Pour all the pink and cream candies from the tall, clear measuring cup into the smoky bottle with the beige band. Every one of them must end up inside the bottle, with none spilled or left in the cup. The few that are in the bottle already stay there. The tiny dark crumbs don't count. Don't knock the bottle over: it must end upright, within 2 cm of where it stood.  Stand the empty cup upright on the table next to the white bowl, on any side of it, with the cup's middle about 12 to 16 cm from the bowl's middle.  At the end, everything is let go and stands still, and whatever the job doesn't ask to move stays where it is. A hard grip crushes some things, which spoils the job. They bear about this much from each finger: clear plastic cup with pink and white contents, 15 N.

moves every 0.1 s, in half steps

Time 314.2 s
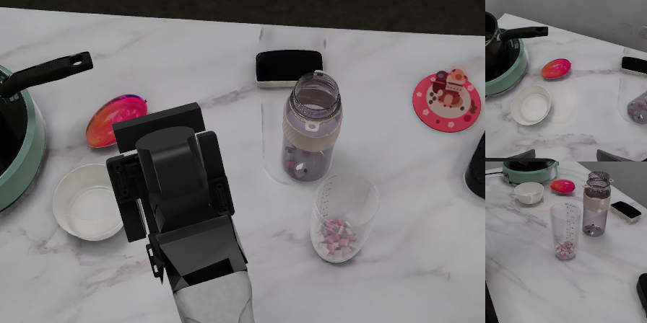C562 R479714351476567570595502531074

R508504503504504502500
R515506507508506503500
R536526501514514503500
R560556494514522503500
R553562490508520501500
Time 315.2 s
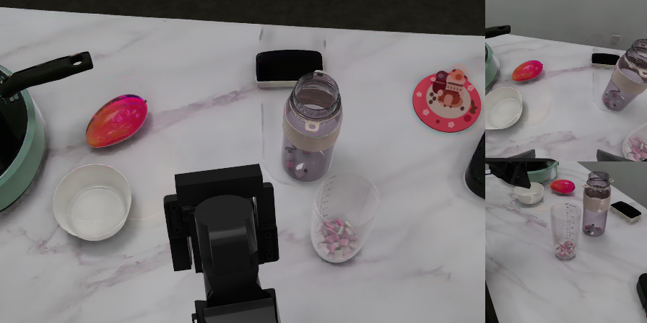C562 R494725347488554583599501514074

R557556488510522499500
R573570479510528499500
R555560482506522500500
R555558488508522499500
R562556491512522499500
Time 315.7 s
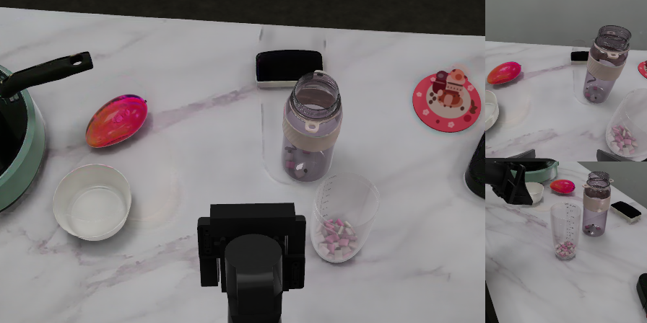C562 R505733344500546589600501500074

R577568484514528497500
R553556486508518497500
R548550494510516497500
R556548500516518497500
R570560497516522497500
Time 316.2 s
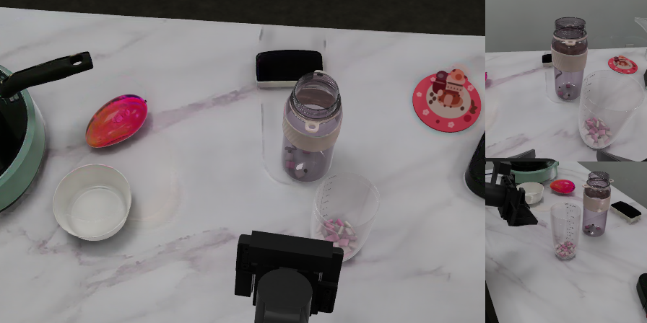C562 R518741342516538591599501483074

R564570497512520497500
R550560504510514497500
R539548509510510495500
R524534504508504497500
R516530503506502498500
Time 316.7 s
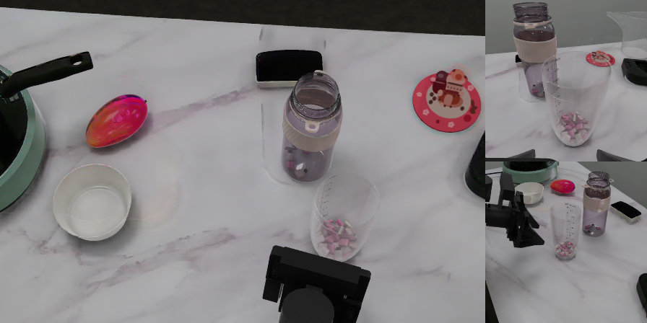C562 R528749343526532591596502472074

R514532501502502498500
R512546495496502500500
R509552489492502501500
R505546486492502501500
R501544484490502501500
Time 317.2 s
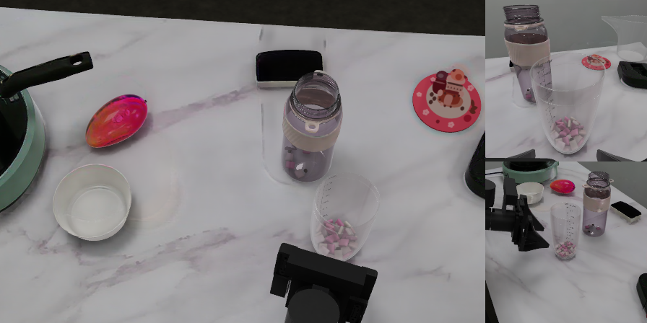C562 R530751345528529591595502470074

R501546482488502503500
R500554478484502503500
R500558476482502503500
R500554476484502503500
R500548476486502503500
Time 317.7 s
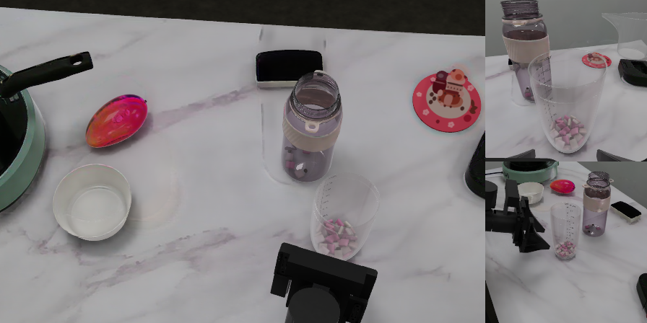C562 R531753345528531591595502470074

R500544476488502503500
R500544476488502503500
R498544476486502503500
R498544476486502503500
R499538480488500503500
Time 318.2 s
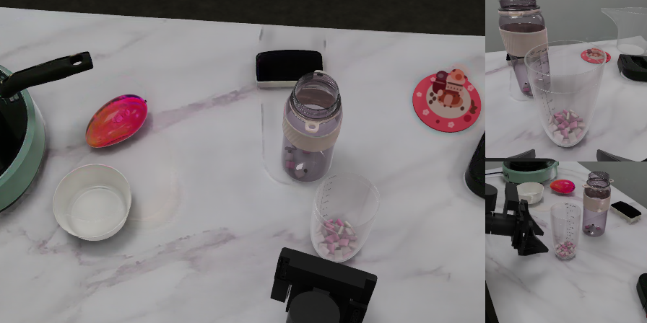C562 R531756343529533590595502469074

R499526486492500501500
R500512494
hold
R498496502
R498496502
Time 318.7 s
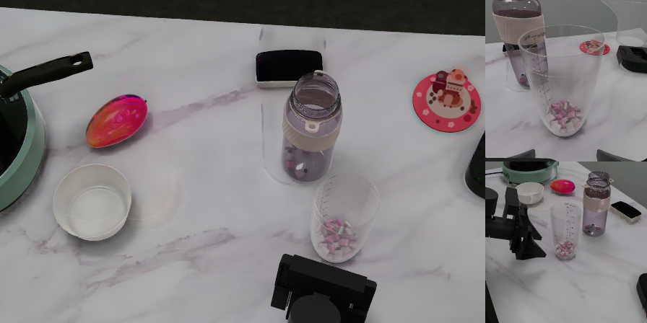C562 R531759342529536589595501468074

R498496502
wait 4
R503492508504500500500
R505488516508500497500
R506490526512500497500
R508494531514498497500
R511496537516498495500
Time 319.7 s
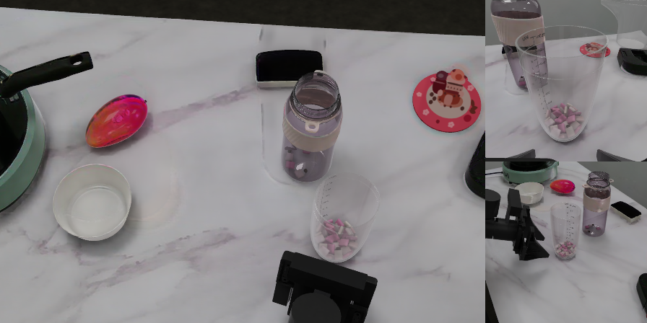C562 R532760344529534589595501469074

R511490545520498495500
R510490549520496495500
R510488553522496492500
R512484557523496492500
R512478559523496492500
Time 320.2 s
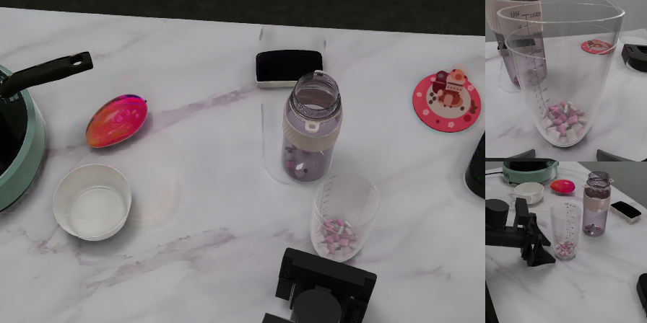C562 R533767349529532590595501469074

R512470551522498494500
R509470545520498495500
R507480540516496495500
R506494534510496497500
R504496528508496497500
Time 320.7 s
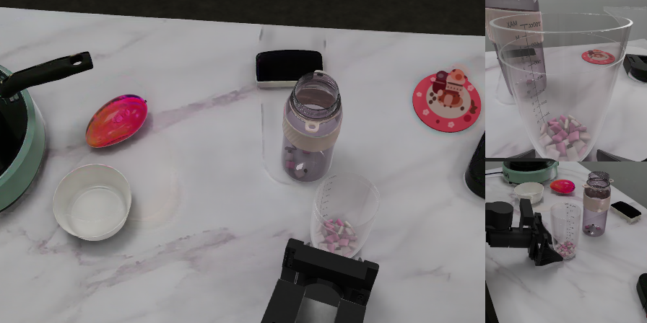C562 R534766353530525592595500469074

R504494528508498499500
R504498528508498499500
R504498526506498500500
R503498520
R501494518
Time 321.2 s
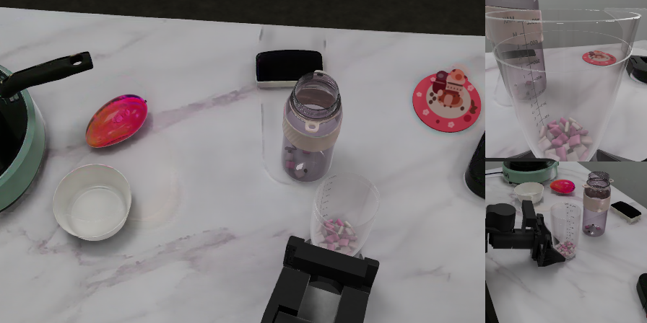C562 R535767355529524593595500470074

R501496518
R501496516
R501496516
R501496516
R501496516
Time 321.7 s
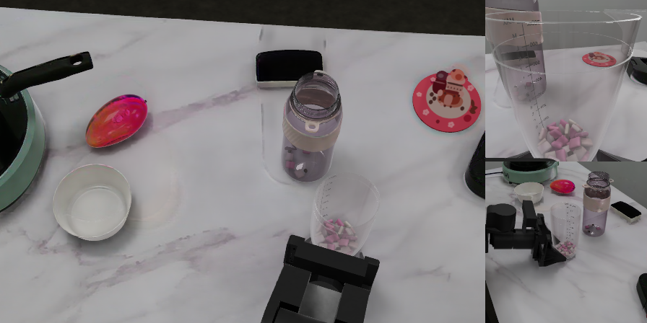C562 R535767356529523593595500470074

R501496512
R498498506
hold
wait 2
R500502502498500500495
R500502500498500500495
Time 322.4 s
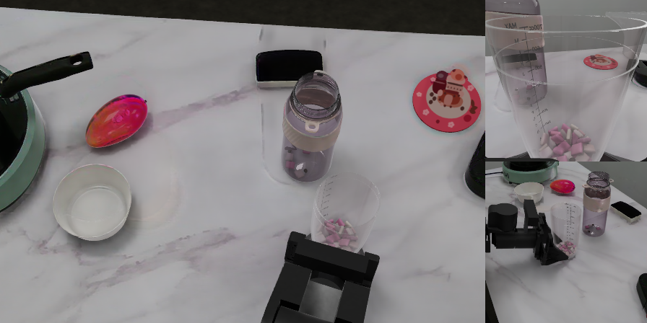C562 R535766357529522593596501471072

R500502500498500500493
R500502500498500500495
R500502500498500500495
R500502500498500500507
hold
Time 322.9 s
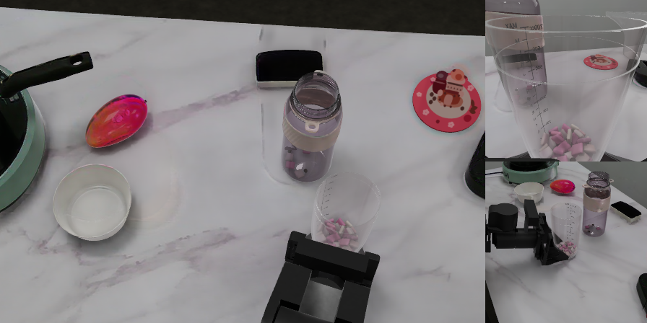C562 R535766358529522593596501471071

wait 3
R500502496
R498504496496500502500
R497498492494500504500
R495494490492500505500
R489476491495502508500
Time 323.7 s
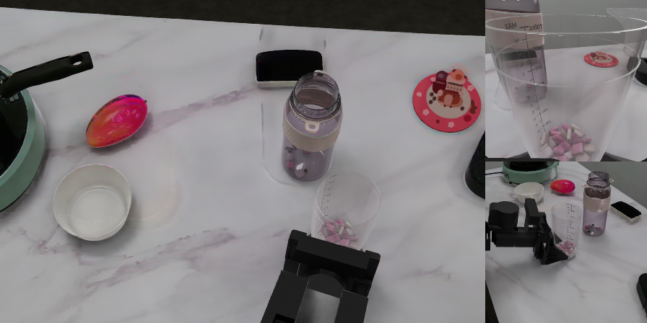C562 R535766357528525592596501471072

R485458491497502512500
R470426500505506520500
R459404509512510527500
R443400520519514537500
R442402526521518545500
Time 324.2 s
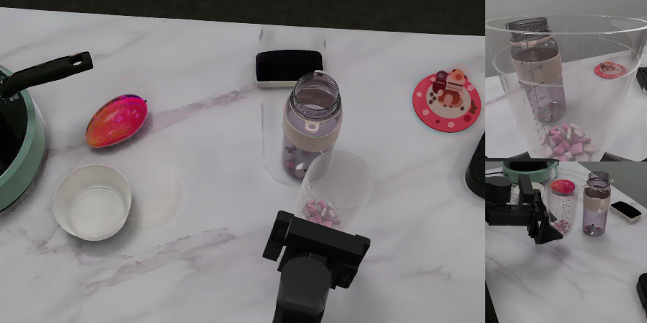C562 R525749359524523594595515472072

R442418526520522549500
R446428526520524551500
R450432528522524551500
R454428531526526550500
R457420537528526550500
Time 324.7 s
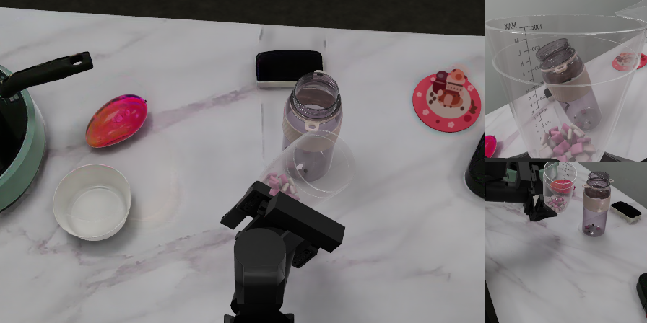C562 R510739364525524594584542467072

R459408543532526550500
R464398551536524550500
R468398556536524550500
R475402566534522552500
R477412574532522552500
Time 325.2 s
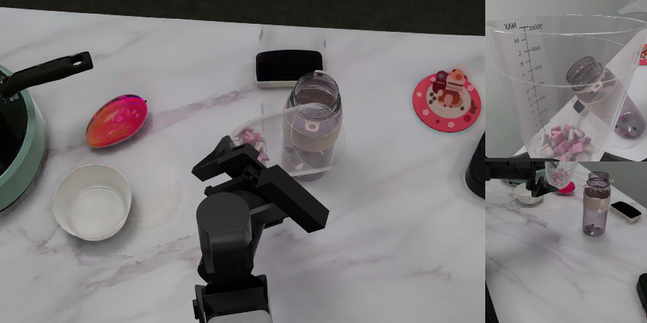C562 R501723374528517595566569468072

R482420584532520550500
R483424592532518550500
R485432593532518548500
R489436591533516546500
R491446575529514538500
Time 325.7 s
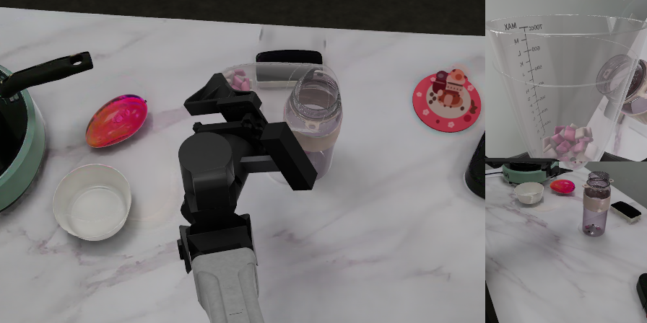C562 R497713390532513594543586473072

R493448575531514538500
R492442581535514540500
R493446571533512534500
R495446567535512534500
R498444560535512534500
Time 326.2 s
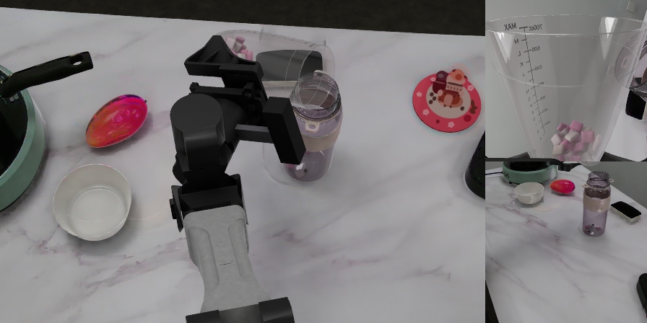C562 R495710403535512593525594478072

R498442560537510533500
R499446544534508526500
R503448536534508526500
R506448534534508526500
R507444536536508525500
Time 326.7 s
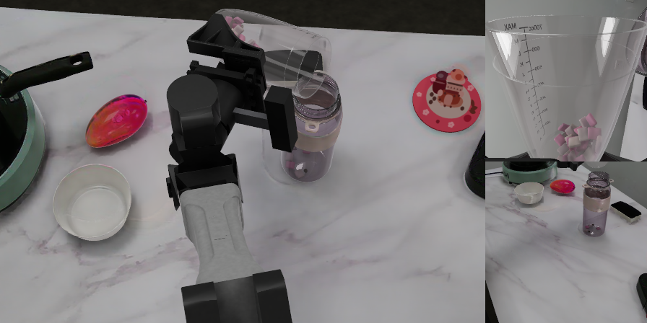C562 R494708410537510593513598485072

R508444531536508523500
R510446527534508522500
R514446525536510525500
R520446525538510527500
R521452518536508525500
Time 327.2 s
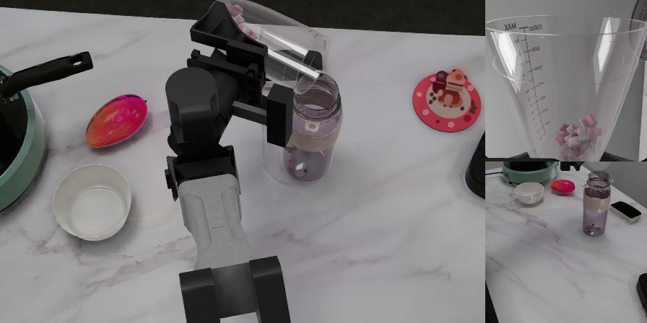C562 R493706413538507592503600491072

R521458513532508520500
R517458509527506514500
R519460507525506510500
R517464507523506508500
R517466507523506508500
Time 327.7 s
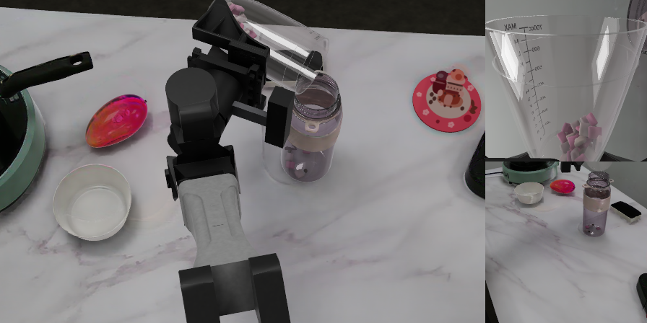C562 R493705414538505592497600496072

R517466507523506506500
R517468507521506507500
R517470507519506507500
R514472505516506505500
R508474503514504503500
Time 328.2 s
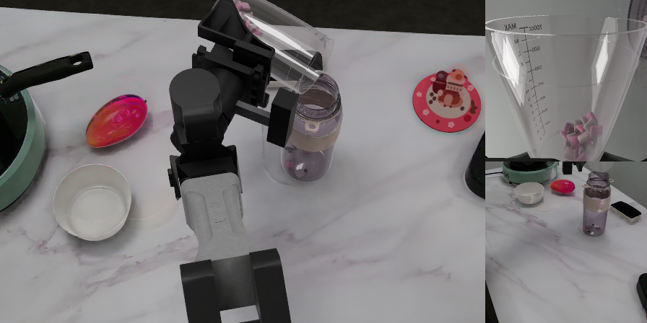C562 R495704415540501592495600501072

R502474502512502503500
R500478500508500501500
R498486500
R498494500
hold
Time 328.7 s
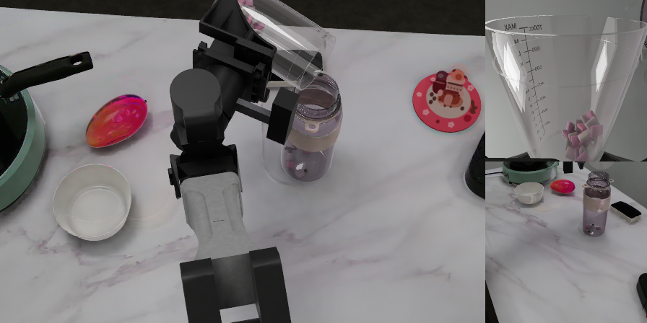C562 R496701415541497591494600506072

hold
hold
hold
hold
hold
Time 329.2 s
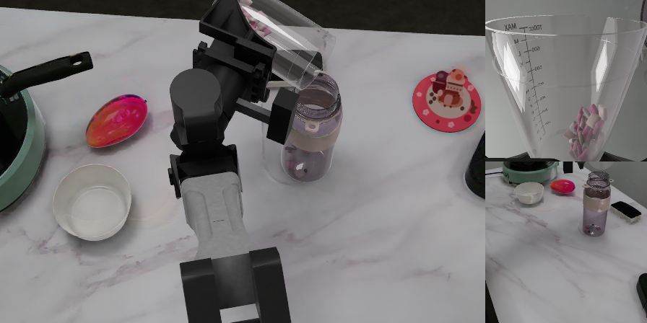C562 R496701415541497591494600506072

hold
hold
hold
hold
hold
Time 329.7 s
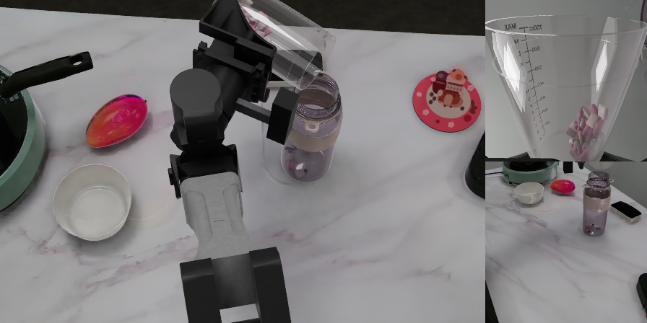C562 R496701415541497591494600506072

hold
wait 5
R504494496507500508500
R506486494513500515500
R507484491513500519500
R509484489515500519500
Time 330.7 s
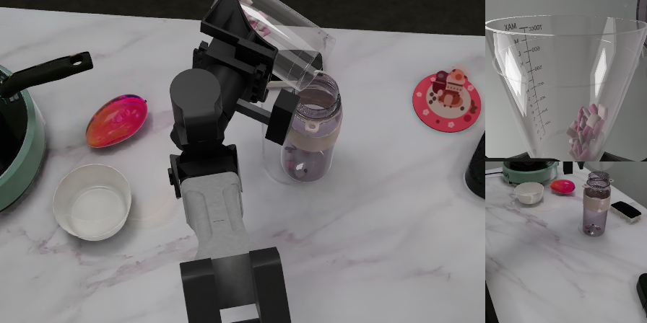C562 R496700415541497591490599508072

R511486489515500517500
R511486487515500513500
R511490487513500511500
R509496487511500509500
R507500487509500507500
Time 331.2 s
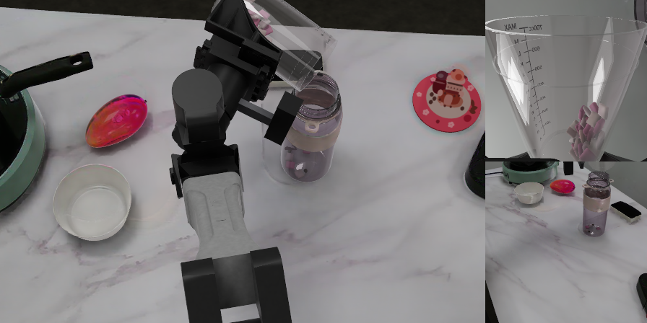C562 R497698415541495591484598512072

R507502487506500506500
R507502487506500506500
R507502487506500506500
R507502487506500506500
R507500489506500506500
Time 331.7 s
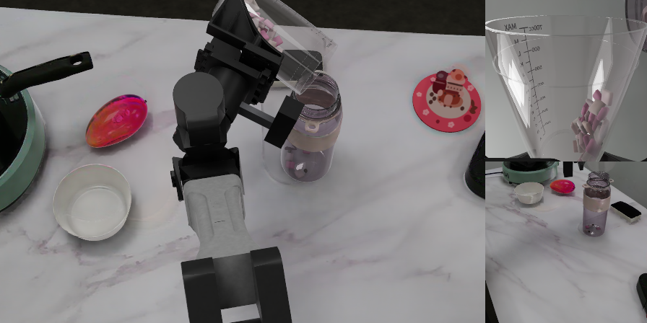C562 R497699414541495591483598513072

R505492490506500506500
R505492490506500506500
R505494492506500504500
R503488492506500504500
R504484494506500504500
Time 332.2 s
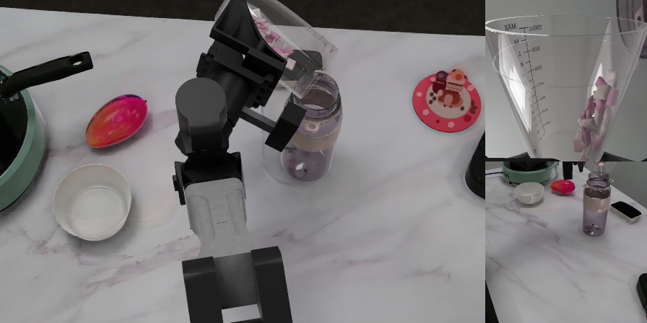C562 R498699413542494591480597515072

R502486494
R502486494
R502488494502498502500
R502488496
R500488496502498502500
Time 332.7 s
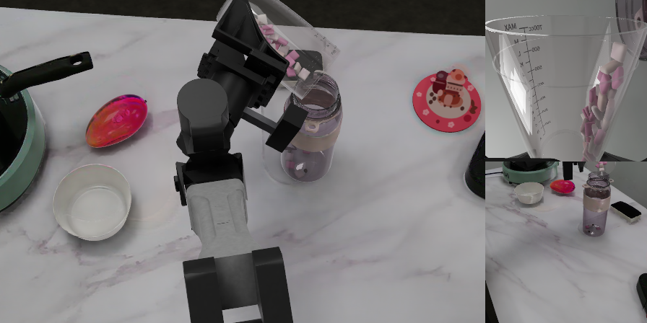C562 R498699413542493590479596517072

R498488496
R498488496502498502500
R498490496
R500498498502500502500
R500504500
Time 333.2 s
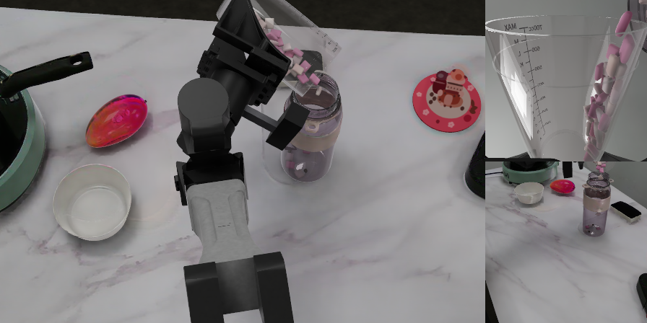C562 R498696412542492591478596519072

R500506500500500502500
R500504500
R500504500500500504500
R502502500
hold
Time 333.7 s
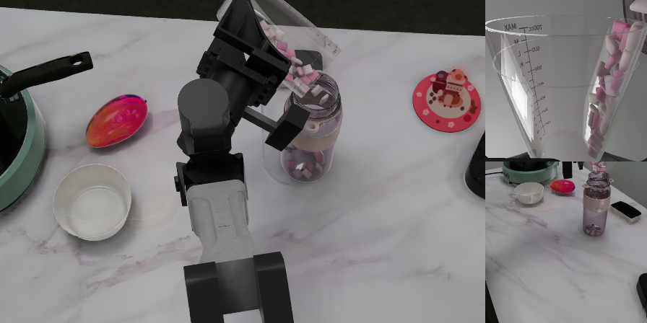C562 R498696412542492591476595519072

R502500500500500502500
hold
R502500500502500502500
R504500500
R504500498502500504500
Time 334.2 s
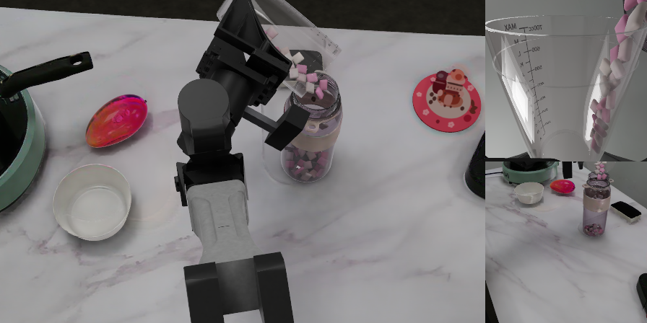C562 R499696412542491591475595521072

R504500498
R504500498502500504500
R504500498
R504500498502500504500
R504502500
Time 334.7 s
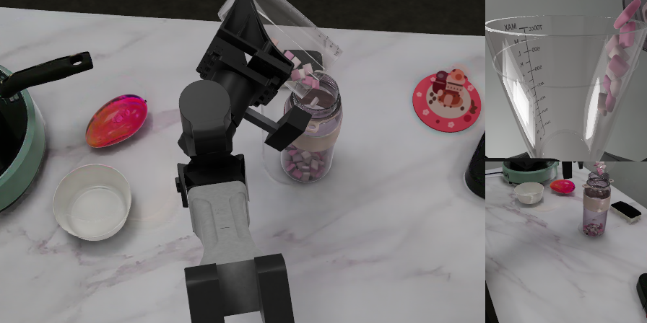C562 R499695411542491590473594522072

R504502500502500504500
R504502500
R506502500500500504500
R506504500
R504506500
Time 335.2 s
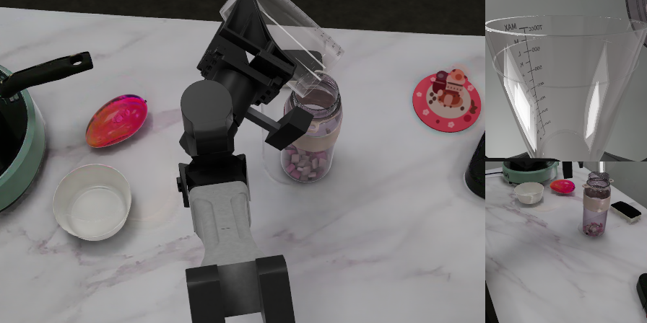C562 R500693411542489590470592525072

R502510500
R500512502
R500514502
R500514502
R500514502
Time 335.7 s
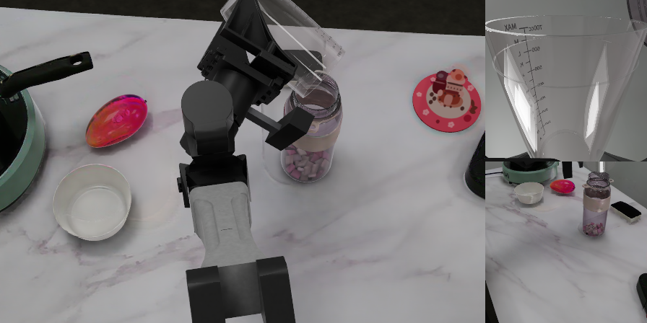C562 R500693411542489590470592525072

R500512502
R500510502
R500510504
R500510502
R500510502
R500508502
R500508502
R500508502
R500508502
R500506502
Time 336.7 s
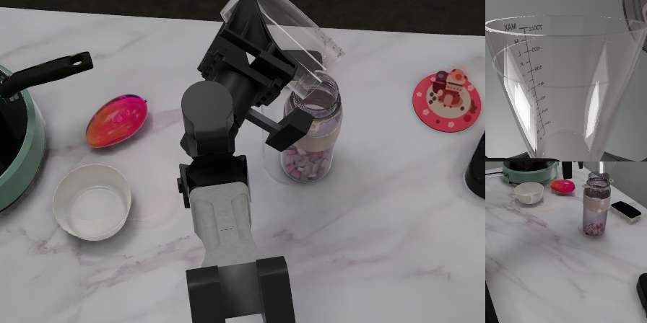C562 R500694411542490590470592524072

R500504502
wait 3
R496506504498500496500
R491510509493500490500
R481514513484500479500
R471520518478498470500
R463522515471494460500
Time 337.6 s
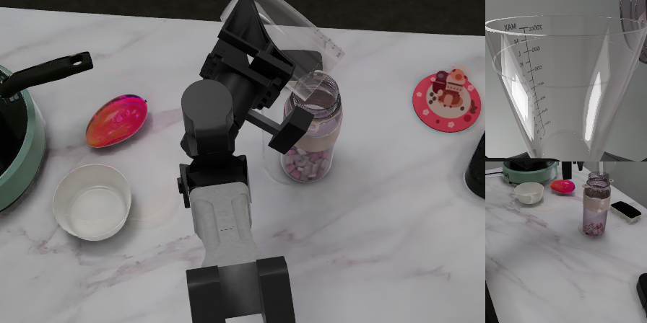C562 R500697411542494591477596516072

R457516511471492456500
R452514502473486454500
R449510492474482452500
R452506479478478451500
R456506469480476451500
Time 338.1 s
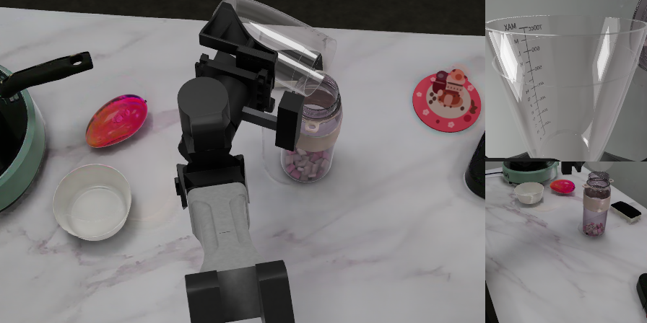C562 R495704411534502594502600497072

R459516459480476449500
R461530459478474449500
R463540459478474447500
R463542459480474447500
R465542458482474447500
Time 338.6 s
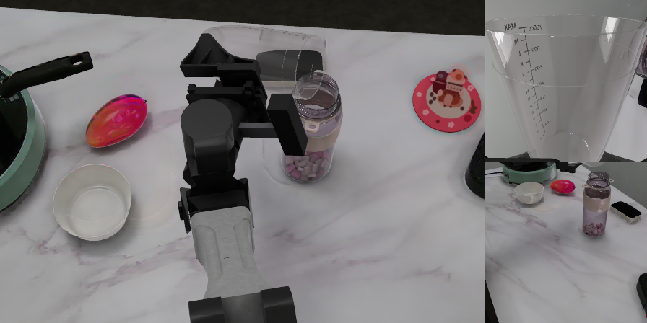C562 R491712403522508597530594485072

R467540458484474447500
R467538460488474445500
R467540462490474445500
R467540464492474444500
R465536466494474444500
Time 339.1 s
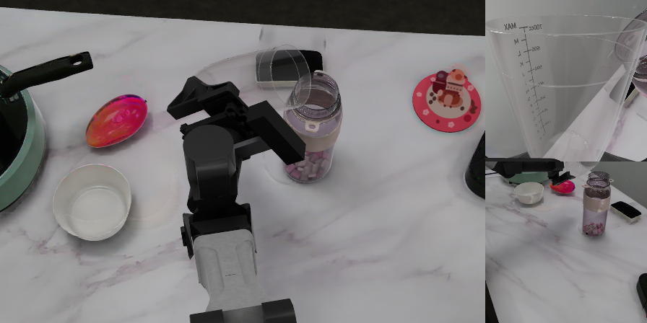C562 R488726395511518598559578479072

R468528468500472446500
R468520470504472446500
R472516472508472445500
R472512472510474447500
R472510474512474447500
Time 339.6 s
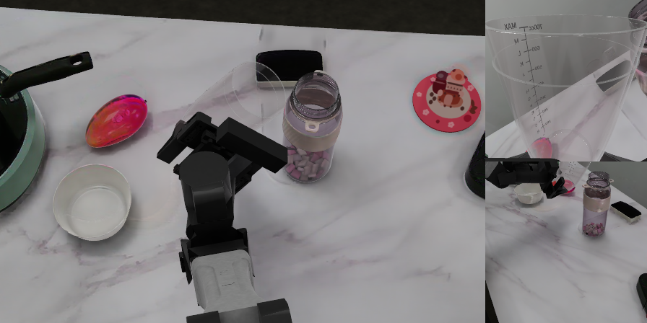C562 R485739387502525597582555484072

R474508474514474447500
R476506476518472447500
R478508478520472446500
R478512480522472448500
R476518480524474448500
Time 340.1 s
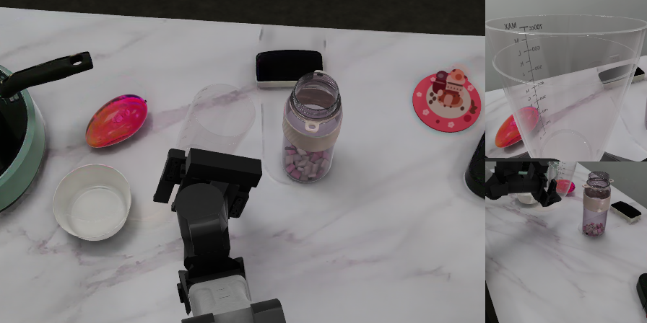C562 R484747379494524597596528499072

R477536482522474450500
R479552482519478455500
R481540489517482465500
R484526495516486477500
R482510503517488485500
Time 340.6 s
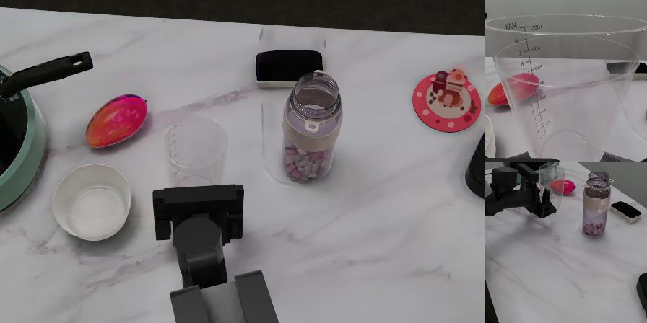C562 R483759374488525596599506510072

R482508505517490489500
R482510503513492491500
R482512501510494493500
R484508503510494495500
R486508503510494495500
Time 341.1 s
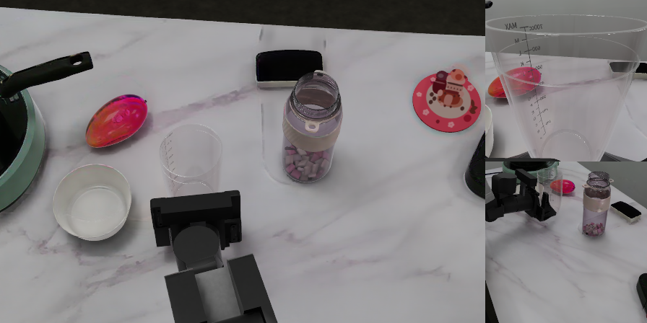C562 R482763374487523596599503513072

R488510503508496495500
R488510501506496496500
R488510501506496496500
R488508501506496496500
R488508501506496496500
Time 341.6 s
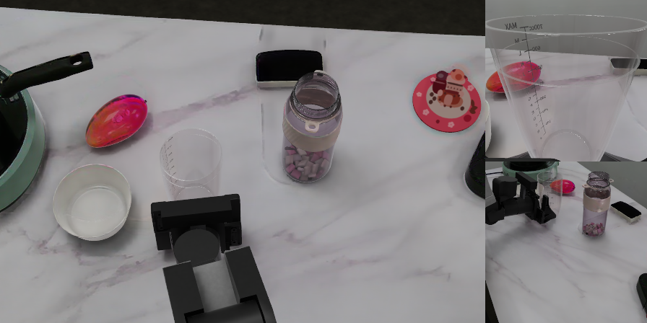C562 R482766374487524596599503513072

R488504501506496498500
R488502501506496498500
R488502501506496496500
R488502501506496496500
R488502501506496496500
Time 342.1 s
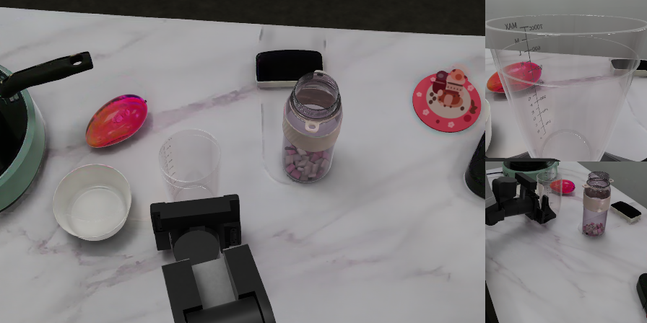C562 R482766374486523596599502513072

R490502501
R494502500
hold
hold
hold
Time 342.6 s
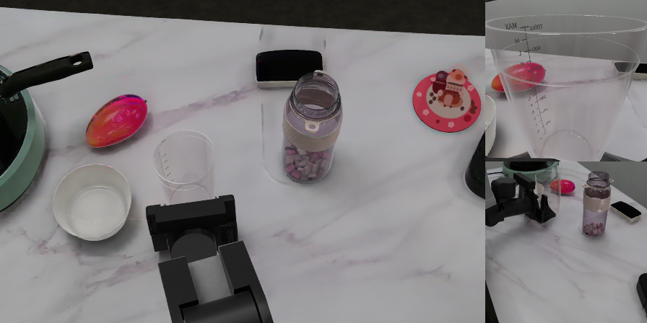C562 R481766374485521597599500515072

hold
R500502500498500500514
hold
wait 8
R500500498
R502500494
